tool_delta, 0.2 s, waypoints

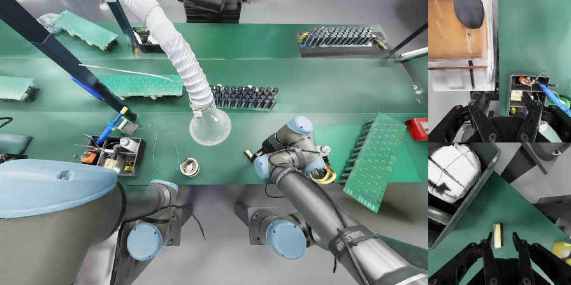R 236 728 176, -25 95 -16, -80 -30 -53, 50. L -684 540 46, 0 100 0, 0 0 100, 87. Camera 789, 1 94 33, 100 -1 0

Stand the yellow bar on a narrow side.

R499503499505495510538 L500500500500500500501
